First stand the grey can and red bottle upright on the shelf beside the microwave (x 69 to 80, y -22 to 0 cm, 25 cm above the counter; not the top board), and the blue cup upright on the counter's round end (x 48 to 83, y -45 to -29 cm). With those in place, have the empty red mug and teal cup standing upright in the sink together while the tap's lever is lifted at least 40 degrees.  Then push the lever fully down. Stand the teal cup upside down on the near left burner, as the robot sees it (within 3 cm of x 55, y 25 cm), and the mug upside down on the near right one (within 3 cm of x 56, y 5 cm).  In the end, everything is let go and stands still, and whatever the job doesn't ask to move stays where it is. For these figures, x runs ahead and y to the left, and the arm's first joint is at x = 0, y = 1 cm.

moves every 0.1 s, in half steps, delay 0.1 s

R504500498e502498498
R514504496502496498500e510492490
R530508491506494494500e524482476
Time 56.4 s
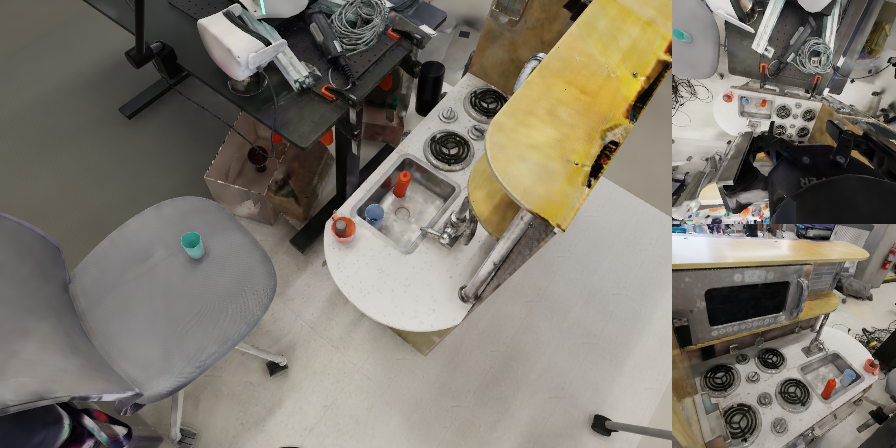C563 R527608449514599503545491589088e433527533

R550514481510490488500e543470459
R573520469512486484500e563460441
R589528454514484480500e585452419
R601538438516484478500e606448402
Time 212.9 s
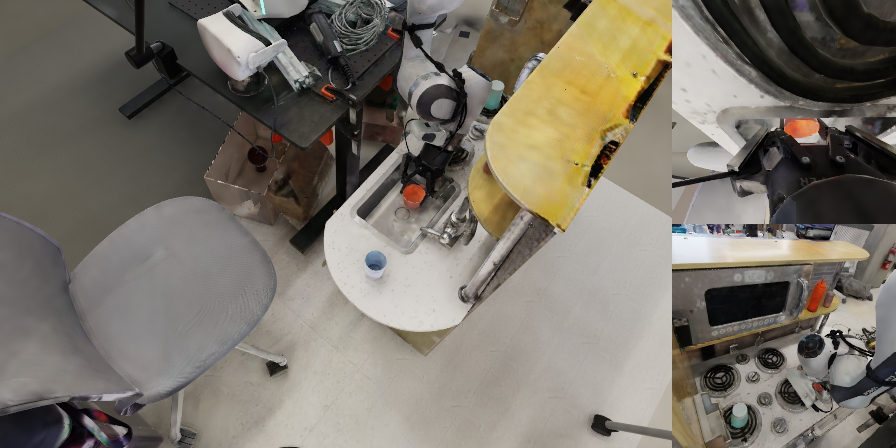C563 R553743395471588462579499438058e530588460

R498500502500500500460
R498500502500500500460
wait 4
R500482504504500498490
R502464506508500496490
R506432510514500492490
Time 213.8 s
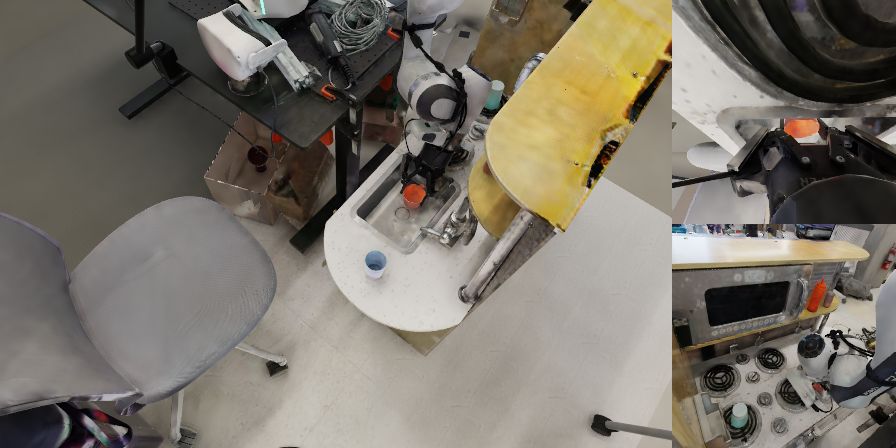C563 R553743395471588462579499438058e530587460

R506400514522500490490
R508372524534500487490
R509356532542500483490
R509370542548500481490
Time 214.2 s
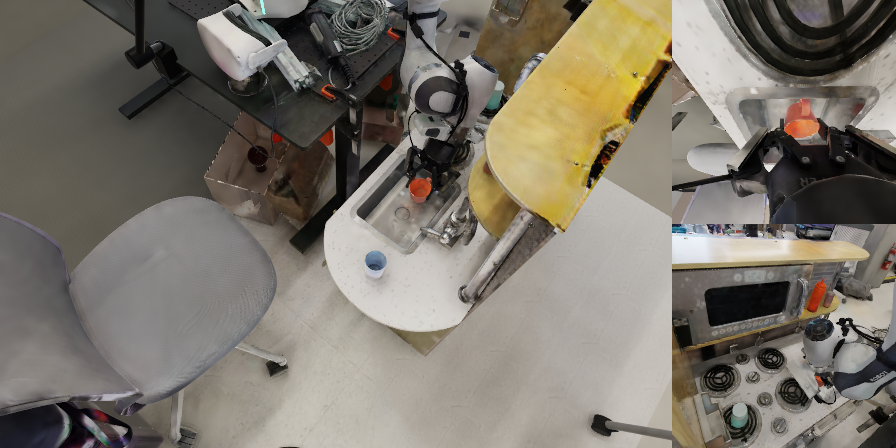C563 R557734396477592469579499438058e524579456

R507390550550500481490
R507420558552500481490
R511442562552498481490
R515460562552498479490
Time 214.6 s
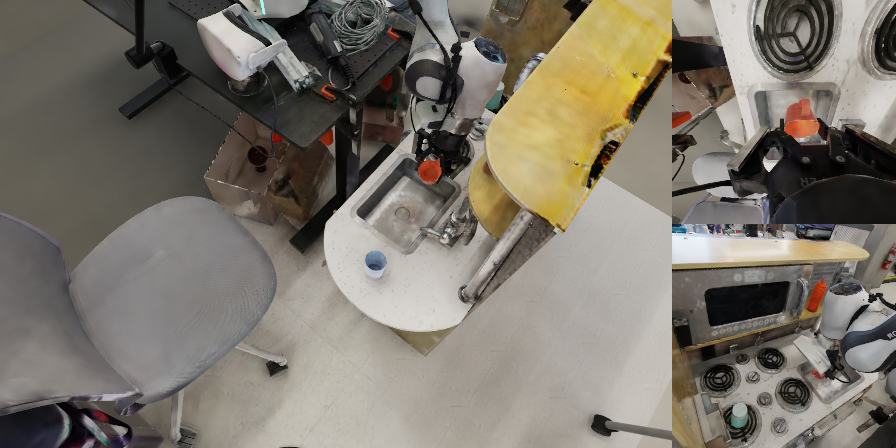C563 R561720400489599492578504437058e509566448

R519468560550498477490
R521474558550498475490
R525480556548498473490
R529486555549498469490
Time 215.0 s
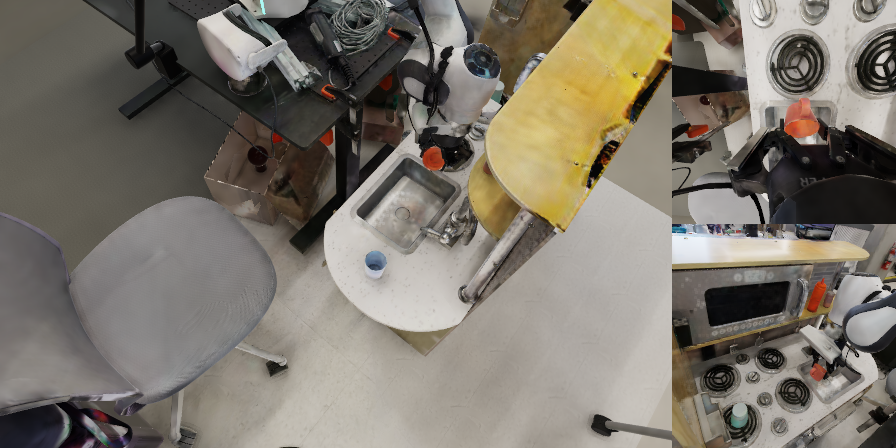C563 R564716407501599514578508438058e497566441

R531490551549498467490
R535492547547498463490
R539492543545498461490
R541494539543498459490
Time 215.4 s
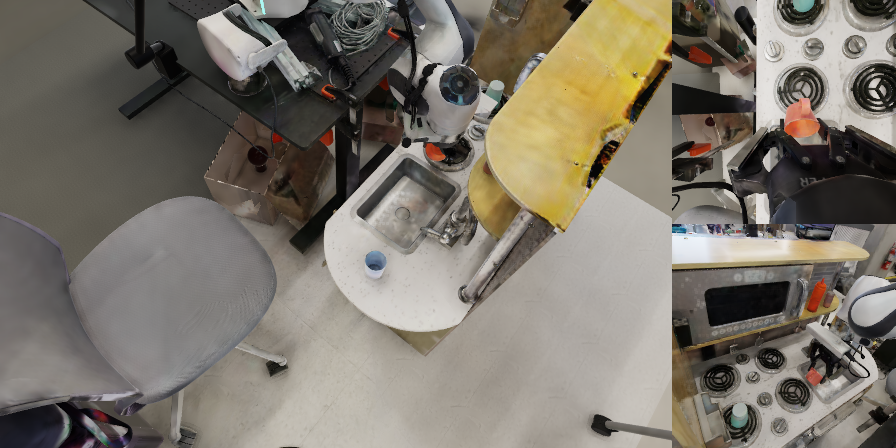C563 R567715415516592535579509439058e485571435

R543494539543498457490
R545496537543498457490
R545496537543498455490
R540506527535498463490
